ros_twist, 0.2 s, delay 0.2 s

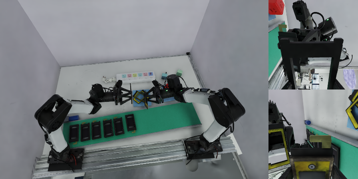R 282 -95 159, 3 93 -36, -4 -35 -93, 55. L 272 12 213, 2 -100 -2, 2 -2 100, 56. Camera -180 -6 967, 55 -1 -84, -6 -100 -3

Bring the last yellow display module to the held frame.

right_twist: {linear: {x: 0.017, y: 0.067, z: 0.028}, angular: {x: 0.33, y: 0.04, z: -0.04}}
right_gripper: {position: 0.040}
left_twist: {linear: {x: 0.000, y: 0.000, z: 0.000}, angular: {x: 0.00, y: 0.00, z: 0.00}}
left_gripper: {position: 0.041}
